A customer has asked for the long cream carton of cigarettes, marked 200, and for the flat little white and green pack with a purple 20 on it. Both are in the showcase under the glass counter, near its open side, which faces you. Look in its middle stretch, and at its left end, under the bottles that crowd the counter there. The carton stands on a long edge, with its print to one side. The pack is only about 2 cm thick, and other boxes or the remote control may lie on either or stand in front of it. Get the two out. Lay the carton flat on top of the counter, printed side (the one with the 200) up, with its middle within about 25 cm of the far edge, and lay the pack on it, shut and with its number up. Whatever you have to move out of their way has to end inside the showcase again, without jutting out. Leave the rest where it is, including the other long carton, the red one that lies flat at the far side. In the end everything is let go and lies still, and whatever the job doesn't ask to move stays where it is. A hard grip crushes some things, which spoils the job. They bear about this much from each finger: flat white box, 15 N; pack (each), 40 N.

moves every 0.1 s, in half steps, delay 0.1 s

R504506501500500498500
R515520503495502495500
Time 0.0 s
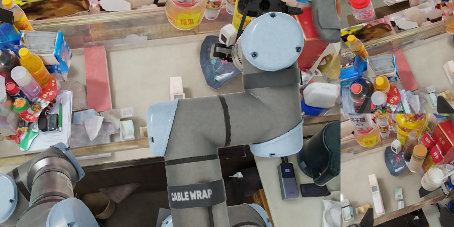C566 R542661356510588547598499481087 L398661385511588546598498480087

R532542507489506486500
R553568509483510477500
R576594510476514466500
R600618507468516456500
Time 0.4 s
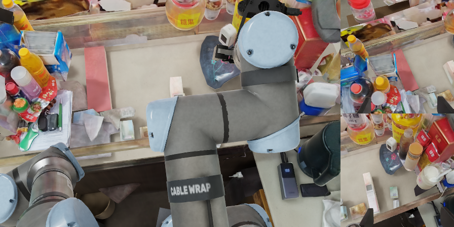C566 R547666356517589542597492479087 L398661385511588546598498480087

R619636501462516447500
R636646494456516438500
R650650482450514429500
R658644473446512421500
